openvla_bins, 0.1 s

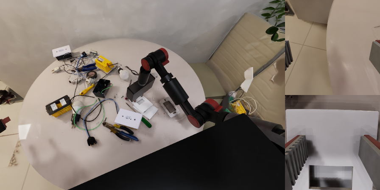R -26 14 763, -15 44 89, 73 -56 40, 44. L -604 116 560, -27 -20 94, 93 -30 20, 70. Base. Head -22 55. Camera 658, 0 -57 -82

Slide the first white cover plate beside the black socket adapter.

129 126 129 128 128 128 161 128 128 128 128 128 128 255 128 128 128 128 128
